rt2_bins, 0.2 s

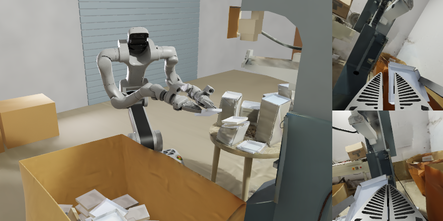R 533 215 288, 86 50 -12, 47 -86 -20, 1. L 486 334 262, 100 -2 -3, 0 -87 49, 29. Base. Camera 1901 -395 832, -90 28 -34, 29 96 0

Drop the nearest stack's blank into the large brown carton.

0 128 128 128 128 128 128 255 121 131 128 129 128 129 191 128 128 128
